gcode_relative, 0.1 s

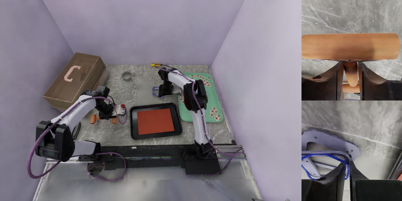R 418 -94 19, 0 1 -100, -100 2 0, 9. L 216 250 91, 0 -26 -97, -100 -4 0, 23. Camera -120 9 862, 50 -3 -86, -2 -100 2

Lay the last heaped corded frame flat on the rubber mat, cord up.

T1 G91 G1 X-2.4 Y1.2 Z8.9 A-0.2 B0.1 C4.8 S0.0
T2 G91 G1 X0.0 Y0.0 Z0.0 A0.0 B0.0 C0.0 S0.0
